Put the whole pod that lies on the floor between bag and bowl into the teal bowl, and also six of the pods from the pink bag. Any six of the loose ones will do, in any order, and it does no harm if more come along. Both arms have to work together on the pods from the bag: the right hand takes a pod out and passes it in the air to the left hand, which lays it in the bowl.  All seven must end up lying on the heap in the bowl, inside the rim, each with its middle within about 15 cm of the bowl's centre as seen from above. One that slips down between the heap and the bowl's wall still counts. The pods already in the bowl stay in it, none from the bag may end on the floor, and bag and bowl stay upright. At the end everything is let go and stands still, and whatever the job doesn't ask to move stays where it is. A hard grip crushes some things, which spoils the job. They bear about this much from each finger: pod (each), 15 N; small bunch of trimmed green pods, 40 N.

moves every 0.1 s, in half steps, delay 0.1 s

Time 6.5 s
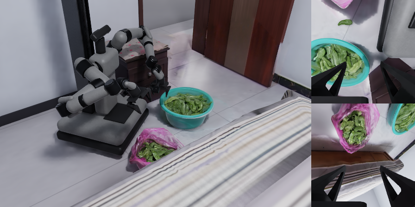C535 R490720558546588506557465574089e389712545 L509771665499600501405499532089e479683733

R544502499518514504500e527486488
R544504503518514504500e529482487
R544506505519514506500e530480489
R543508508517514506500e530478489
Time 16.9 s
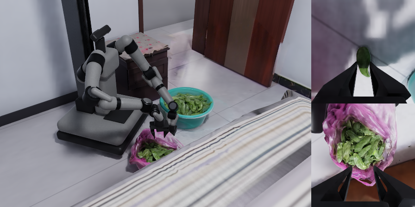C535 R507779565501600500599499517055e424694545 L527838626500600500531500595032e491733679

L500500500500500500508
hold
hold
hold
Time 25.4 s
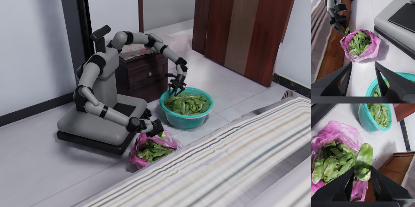C535 R508769567540573555584447509039e413692543 L528749630458564436447540575059e491693722

R501458521565522478500 L455480399468498522500
R503456520567518480500 L455480399468498524500
R504456522570514481500 L455480399468498524500
R506460523566510482500 L455478401468498524500
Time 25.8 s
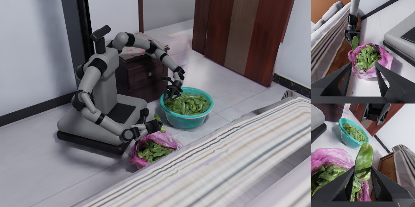C535 R508759573559529576573441466039e411700543 L518745609450539423438546564059e494704715

R507462525562508484500 L459478404470498524500
R504472518546504487500 L469484426476498517500
R499482515531500491500 L481488447483498513500
R502488506513500495500 L495492474489498506500
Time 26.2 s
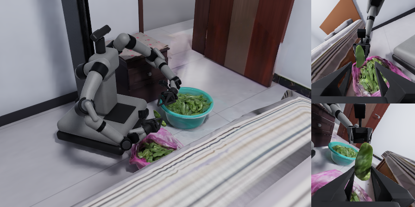C535 R508752577564493577565451442039e413710544 L509742593445518418432547556059e495714708

R503494501 L505496490495496504500
R502494499 L507498495
R502494499 L505496496
R502496499 L505496496
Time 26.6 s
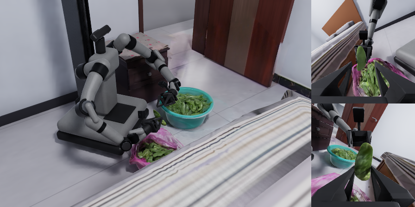C535 R508752578564489576564453439039e413712545 L509742591445515418431547555059e495716706

R501496497 L505496496
R502496499 L504498499
hold
hold
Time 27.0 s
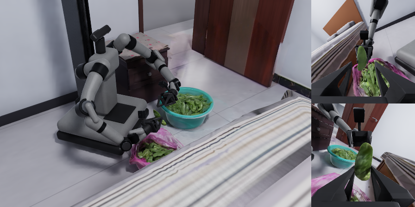C535 R508752578564489576564453440039e413712545 L509741590446515417430547554059e495716706

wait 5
L493504481506498500505
L486510462511494502505
L478512451513496502500
L470508447513498502500
L473508456508500499500
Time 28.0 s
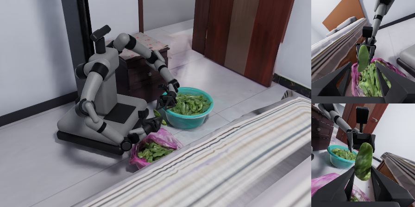C535 R508751578564489576564453440039e413712545 L509744583450519415426541553063e496716703

L474506465
L478510468
L478512470
L479512478
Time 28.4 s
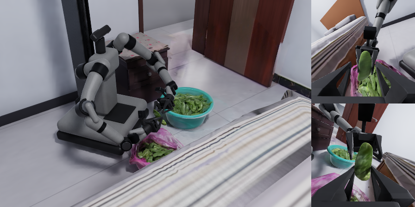C535 R508751578564489576564453440039e413712545 L504744576450521416426541554063e497717698

L483512483
L490510491
L492510496
L496508499504500499495
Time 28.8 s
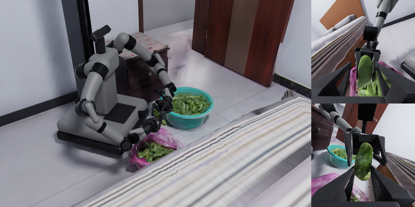C535 R508751578564489576564453440039e413712545 L502744573450520416426541554063e497718696

L496508499504500499495
L494504500502500499495
L494504502502500499495
L496504501502502499495
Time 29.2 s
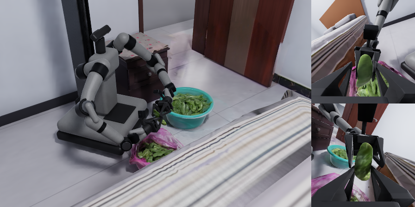C535 R508751578564489576564453440039e413712545 L502745572450521416426540554057e497718696

L498502501500500500495
L500500500500500500495
L501502502500500500495
L501502502500500500495
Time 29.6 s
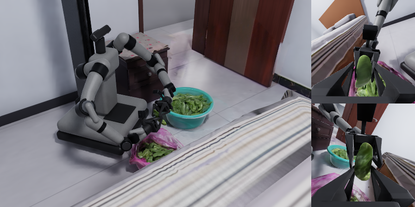C535 R508751578564489576564453440039e413712545 L502745572450521416426540554050e497718696

L500500500500500500495
L500500500500500500495
L500500500500500500495
L500500500500500500495
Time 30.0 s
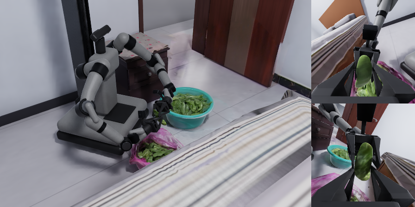C535 R508751578564489576564453440039e413712545 L502746572450521416426540554043e497718696

L500500500500500500495
L500500500500500500495
hold
L500500500500500500495
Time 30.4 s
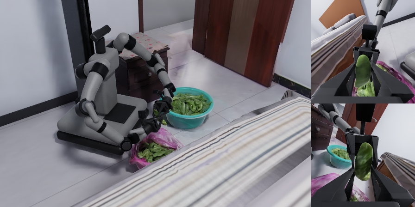C535 R509751577564489576564453440039e413712545 L502746572450521416426540554037e497718696

L500500500500500500495
L500500500500500500508
hold
hold
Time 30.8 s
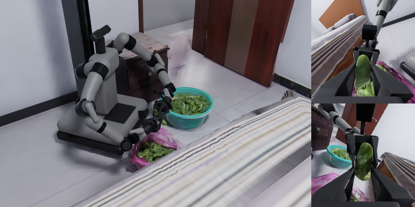C535 R509751577564489576564453440039e413712545 L502746572450521416426540554037e497718696

hold
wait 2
R499500498500500500515
R500500500500500500515 L502500499
R497502499500498500510
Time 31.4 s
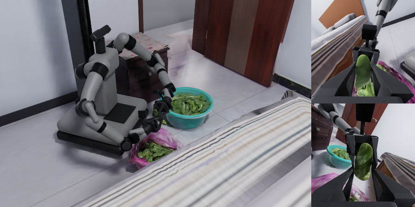C535 R509751577564489576564453440048e413712545 L502746572450521416426540554037e497718696

R496502495
R481506471499500504500 L517494530502500499500
R462510448497500510500 L534490558503500497500
R469526452481500530500 L553500598515496488500
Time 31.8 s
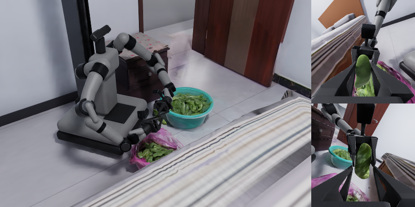C535 R506751575562490578566453441053e412710545 L502745575450522416426539555037e497716698

R485536469469498550500 L558510617527496481500
R500524489464496554500 L552522626542496474500
R509514490465496551500 L547536628548496469500
R508518493464500554500 L542538627550498467500
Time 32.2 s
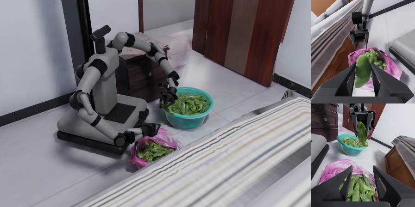C535 R503760570559526577580469449053e408697543 L513748597457545422430538561037e495703712

R506522493464502554500 L547538628550498467500
R507518495464504552500 L546540626548498469500
R509518495461506551500 L544542625547496470500
R511522500460508549500 L544546625547496470500
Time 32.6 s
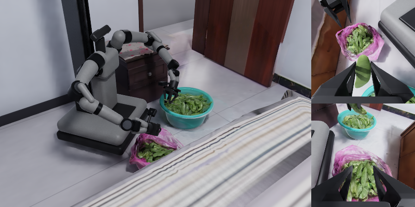C535 R503766569542565563587492451053e409686544 L522757622472577443437530572037e490689721

R515524505460508547500 L543548623545498473500
R513536506459510545500 L545548618544498473500
R516546509459510545500 L543552618542498474500
R516560509458512543500 L543554616542498476500
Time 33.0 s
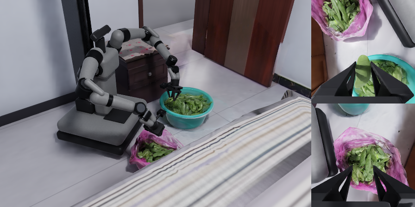C535 R504774568518591538582507444053e419684546 L531768646490595470441519579037e485682726

R520566508456512542500 L543554618542496476500
R518566508458512537500 L542550610539496477500
R520560514461510533500 L539548607537496478500
R515544512470508524500 L530536583528498483500
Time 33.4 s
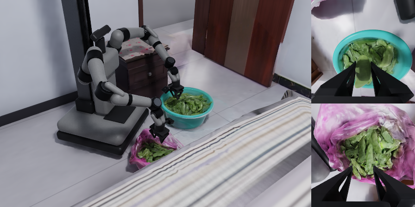C535 R506788567491599507572512432053e440692554 L539779669508600498443506582037e483681727

R511532513480504516500 L519526557520498491500
R504516505490502508500 L510512528509498497500
R500506500 L502506512
L497502503
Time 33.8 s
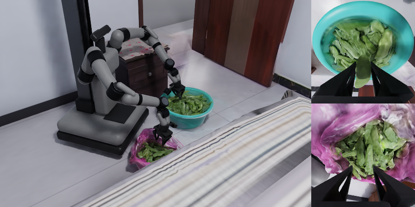C535 R508794570481598496570510429053e451697562 L543782678515598509442501581037e483682727

R498500494 L497502503
R498500494 L497502503
R498500494 L497502503
L498502501
R510520486505500507495
R518540474510498511495
R519544476510496511500
R514538493512496510500
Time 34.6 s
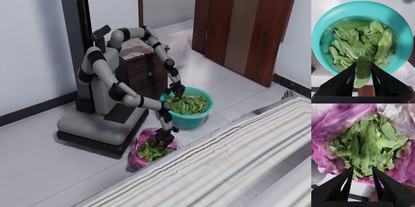C535 R510798564476597498569516429048e454699564 L543783679514598510442500581037e483682727

R512520504508498505500
R509506507
R505500509
R505500507
